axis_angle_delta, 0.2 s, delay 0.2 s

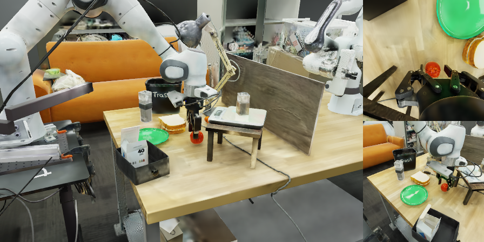R 625 -199 47, -3 0 -100, 21 98 -1, 71. Camera 103 -1239 576, 38 84 -38, 91 -41 0

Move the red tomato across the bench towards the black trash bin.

position: 1.4 -0.4 -1.6; rotation: -0.06 -0.99 -0.14 1.9; gripper: 7.1
